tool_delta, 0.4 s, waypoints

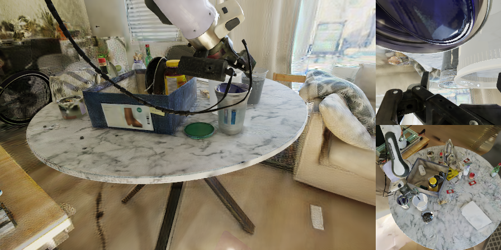R 141 145 609, 54 67 51, -68 0 73, 88. Camera 280, -2 46 89, 100 5 0

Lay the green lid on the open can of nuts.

R470502467509514510500
